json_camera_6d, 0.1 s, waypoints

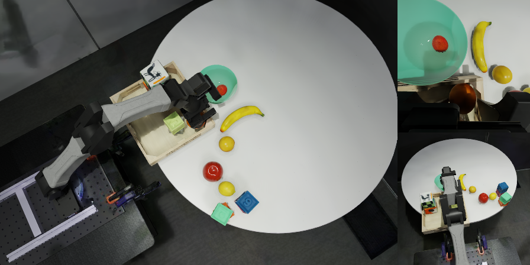R -17 -53 1112, 40 20 89, 46 80 -39, 73. Camera 1123, -1 -24 -97
{"arm": {"position": [-0.017, -0.053, 1.112], "rotation": [0.788, -0.571, -0.231, 0.465, 0.797, -0.386], "gripper": 0.073}}

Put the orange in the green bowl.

{"arm": {"position": [-0.017, -0.053, 1.113], "rotation": [0.786, -0.574, -0.231, 0.467, 0.795, -0.387], "gripper": 0.065}}
